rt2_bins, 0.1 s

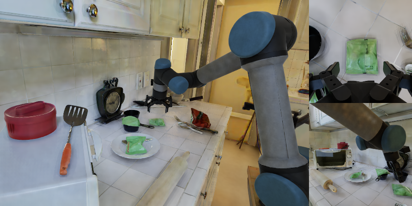R 459 -497 84, 2 -34 -94, -100 -7 0, 85. Camera 496 523 461, -2 -95 -31, -100 0 6

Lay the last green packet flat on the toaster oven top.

0 128 127 124 128 128 128 0
